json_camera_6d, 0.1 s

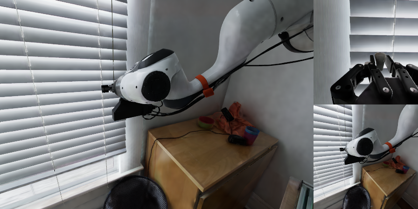R -185 -71 586, -55 -9 83, -83 14 -53, 31. Camera 487, 9 -94 -34
{"arm": {"position": [-0.185, -0.071, 0.586], "rotation": [0.066, 0.987, 0.146, -0.835, 0.135, -0.534], "gripper": 0.031}}

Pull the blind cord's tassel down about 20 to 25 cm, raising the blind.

{"arm": {"position": [-0.171, -0.073, 0.572], "rotation": [0.058, 0.990, 0.126, -0.839, 0.117, -0.532], "gripper": 0.071}}
